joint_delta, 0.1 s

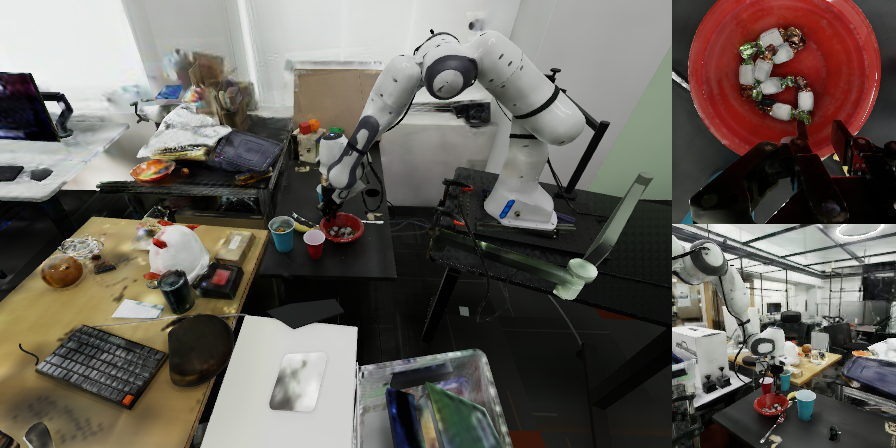R joints 23 53 -12 -106 26 158 17, 596 111 89, 1 2 -100, 42 91 2, 23. Camera 201 1063 926, 28 -71 -64, -93 -37 0

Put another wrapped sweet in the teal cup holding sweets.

R501517503508496508489501
